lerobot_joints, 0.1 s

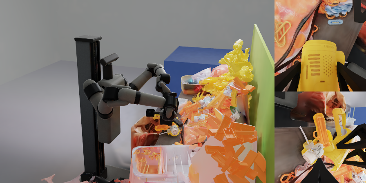R joints 41 152 66 -91 -16 -85 18, 435 -107 126, -30 68 -67, -13 67 73, 0. L joints 57 139 109 -125 131 46 10, 442 -1 114, 41 -57 -71, -82 -57 -1, 54. Torso joints 357. Base. Camera 871 -1564 847, -36 87 -34, 92 38 0
{"right_j1.pos": 40.9, "right_j2.pos": 151.8, "right_j3.pos": 66.1, "right_j4.pos": -91.1, "right_j5.pos": -15.6, "right_j6.pos": -84.5, "right_j7.pos": 17.7, "right_grip.pos": 0, "left_j1.pos": 57.0, "left_j2.pos": 139.0, "left_j3.pos": 108.6, "left_j4.pos": -124.8, "left_j5.pos": 131.2, "left_j6.pos": 46.2, "left_j7.pos": 10.0, "left_grip.pos": 60, "t1.pos": 356.5, "forward.pos": 0.0, "left.pos": 0.0, "turn_left.pos": 0.0}

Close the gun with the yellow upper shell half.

{"right_j1.pos": 41.0, "right_j2.pos": 151.8, "right_j3.pos": 66.1, "right_j4.pos": -91.1, "right_j5.pos": -15.6, "right_j6.pos": -84.5, "right_j7.pos": 17.6, "right_grip.pos": 0, "left_j1.pos": 53.8, "left_j2.pos": 139.7, "left_j3.pos": 105.2, "left_j4.pos": -126.1, "left_j5.pos": 131.4, "left_j6.pos": 43.3, "left_j7.pos": 9.6, "left_grip.pos": 17, "t1.pos": 356.6, "forward.pos": 0.0, "left.pos": 0.0, "turn_left.pos": 0.0}
